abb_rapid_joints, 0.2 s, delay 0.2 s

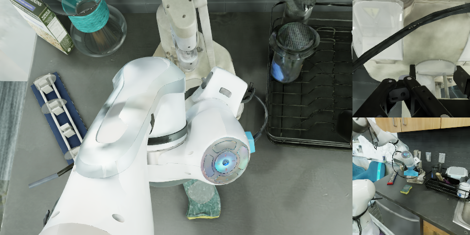R joints 51 23 -45 -125 104 162 -100, 648 50 94, 62 20 -76, -28 96 2, 58. Camera 323 -10 888, 31 11 -95, 3 -99 -10
MoveAbsJ [51.3,22.7,-44.5,-124.6,104.3,162.2,-99.5], vmax, fine, tool0;
g_MoveTo 57.5;

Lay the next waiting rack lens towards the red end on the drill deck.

MoveAbsJ [50.4,25.5,-44.4,-122.0,107.9,161.5,-102.6], vmax, fine, tool0;
g_MoveTo 17.6;
